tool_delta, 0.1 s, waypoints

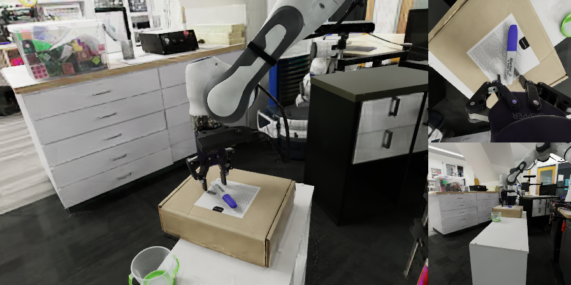R -31 464 679, 4 100 -9, -91 0 -42, 55. Camera 561, -3 44 90, 100 7 0

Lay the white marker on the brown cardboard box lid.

R499499397501501500533
